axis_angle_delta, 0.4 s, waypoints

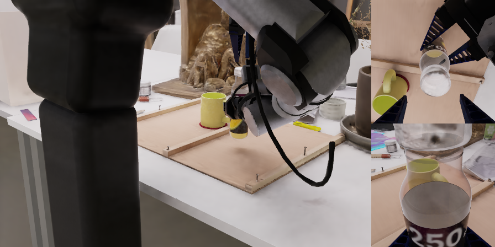R 384 -48 122, 55 81 -21, 83 -56 0, 49. L 385 -51 260, 0 0 -100, -97 -23 0, 59. Camera -487 -740 466, 66 68 -33, 72 -69 1

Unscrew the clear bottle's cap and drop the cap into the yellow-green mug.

right position: 0.0 0.0 0.0; rotation: -0.63 -0.72 -0.30 0.1; gripper: 0.7
left position: -0.3 0.1 -3.1; rotation: 0.89 0.40 -0.22 0.1; gripper: 4.8
